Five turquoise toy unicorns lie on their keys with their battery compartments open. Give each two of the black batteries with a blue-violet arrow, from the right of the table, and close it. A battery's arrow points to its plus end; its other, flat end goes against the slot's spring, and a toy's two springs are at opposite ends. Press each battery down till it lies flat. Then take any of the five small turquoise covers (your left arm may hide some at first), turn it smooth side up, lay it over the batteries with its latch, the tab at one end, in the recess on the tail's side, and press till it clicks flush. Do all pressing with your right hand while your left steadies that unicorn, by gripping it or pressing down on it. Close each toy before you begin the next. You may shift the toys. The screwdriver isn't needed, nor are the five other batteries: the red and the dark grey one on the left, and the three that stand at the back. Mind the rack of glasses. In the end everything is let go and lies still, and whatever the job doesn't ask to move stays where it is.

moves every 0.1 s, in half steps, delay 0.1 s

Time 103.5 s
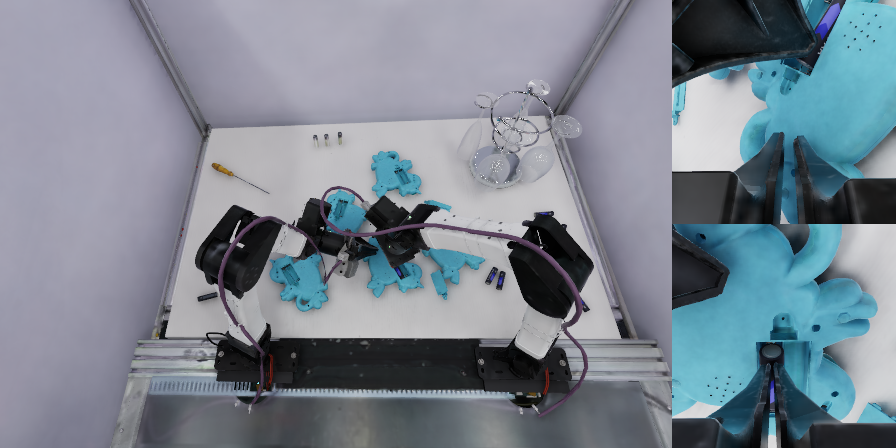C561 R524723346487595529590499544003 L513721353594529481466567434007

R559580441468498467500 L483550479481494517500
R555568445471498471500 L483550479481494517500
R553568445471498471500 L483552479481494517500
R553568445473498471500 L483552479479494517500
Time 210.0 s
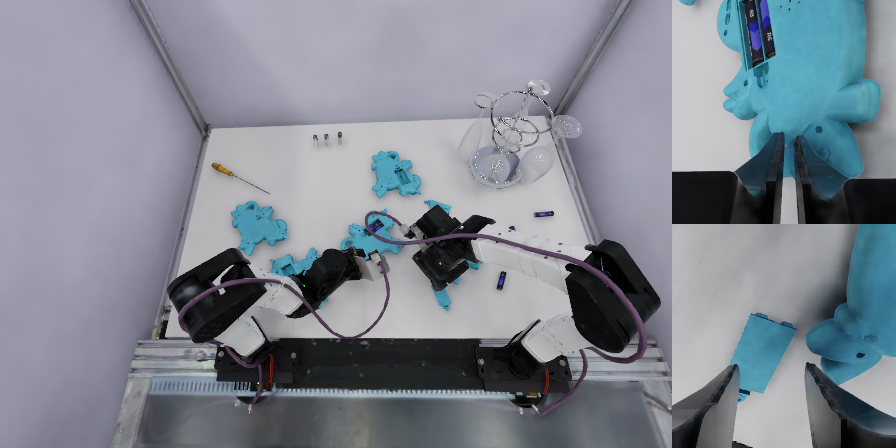C561 R552723332489599513581502559040 L499721356557543570534565432007

R512488463498548496516 L466570466475502527500
R516492459496550494509 L466570466475502527500
R518496457496552494500 L466570468475502527500
R518494457496552494500 L464570468475502527500
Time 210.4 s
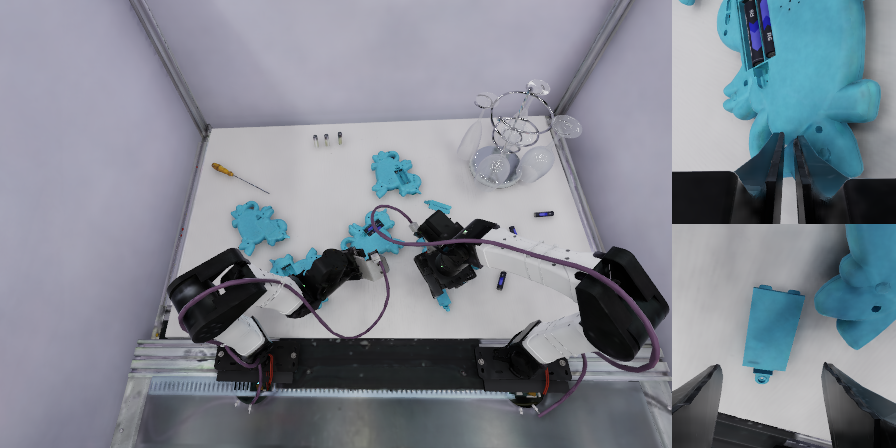C561 R553723327492599512592502539058 L499721356557543570534565432007

R513494469498538496500 L464570468475502527500
R509492482500524496500 L466570468475502525500
R506494492502512496500 L466570466475502525500
R506494494502504496500 L466570466475502527500
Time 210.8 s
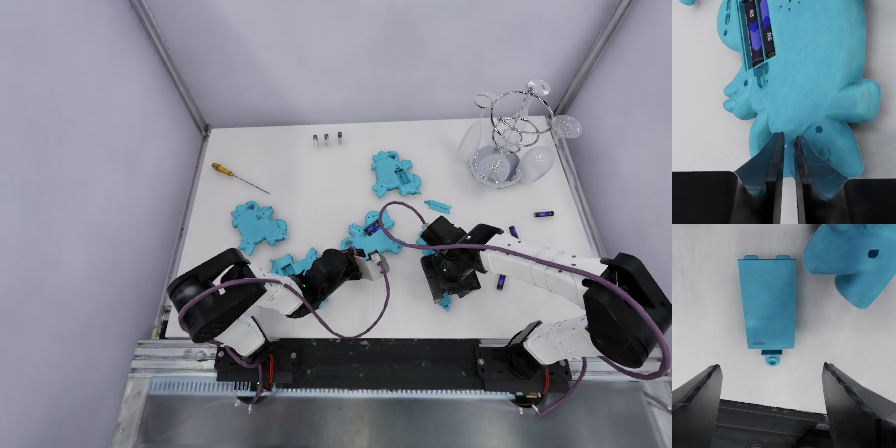C561 R554723323496599511598502521058 L499721356557543570534565432007

R506494494 L468570466475502527500
R506494494 L466570466475502527500
R504494496 L466570468475502527500
R504496498 L464570468475502527500
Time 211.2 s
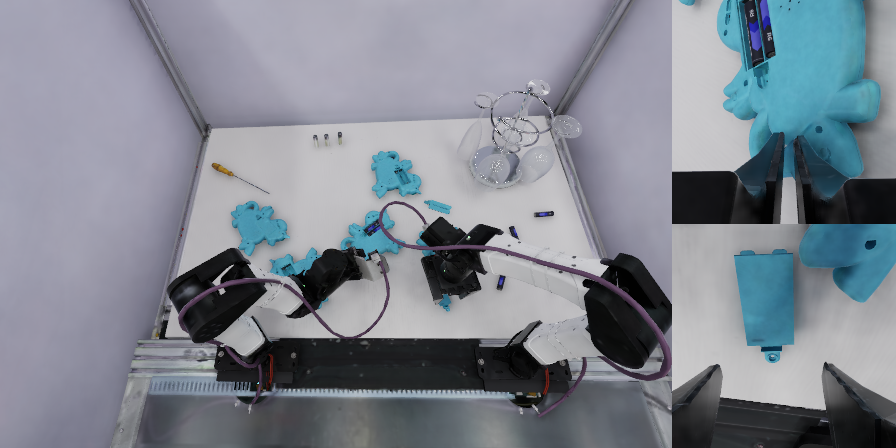C561 R554722322497599511598501520058 L499721356557543570534565432007

R502498500 L464570468475502525500
L466570468475502527500
L466570466475502527500
L468570466475502525500
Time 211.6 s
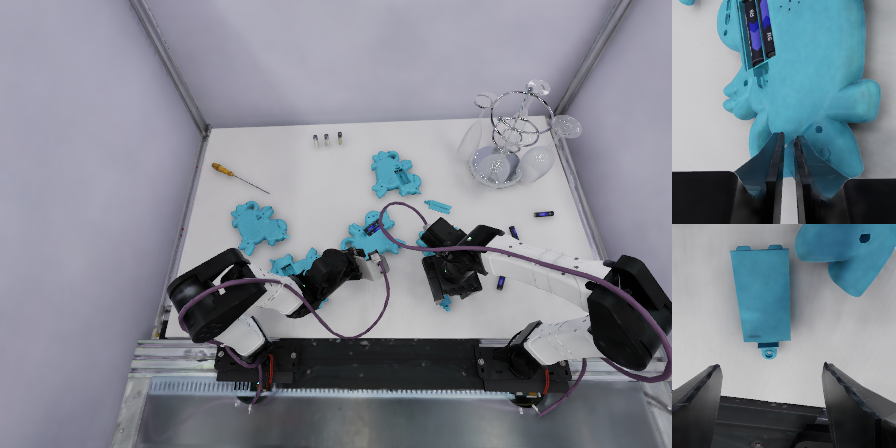C561 R555722322498599512598500520058 L499721356557543570534565432007

L466570466475502525500
R491514516506496502490 L466570468475502527500
R483526531512490503490 L466570468475502527500
R483536531512490505492 L466570468475502525500
R485540527510492504500 L466570468475502527500
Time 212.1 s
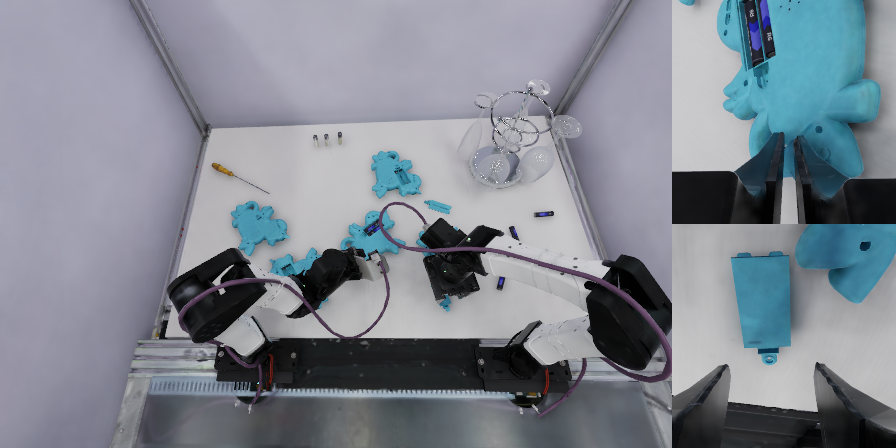C561 R555723323497599513598500521048 L499721356557543570534565432007

R487534521508494504500 L466570466475502527500
R489528519506494504500 L468570466475502525500
R489522517506494504500 L466570468475502527500
R491520514504494502500 L464570468475502527500
